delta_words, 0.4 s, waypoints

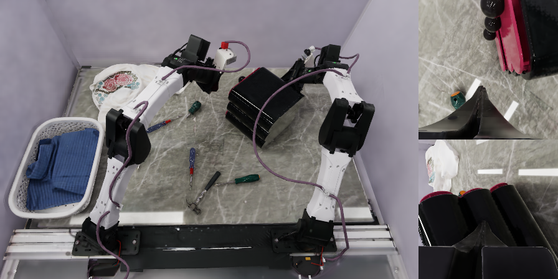R 280 735 684, -69 52 51, 59 81 -2, 0. L 40 697 624, 63 66 40, 54 0 -84, 0. Camera 860, 2 86 50, 100 -2 0

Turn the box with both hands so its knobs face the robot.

R right 22 up 59 near 25 tipaway 5 ccw 3 tipright 15 L up 4 tipaway 0
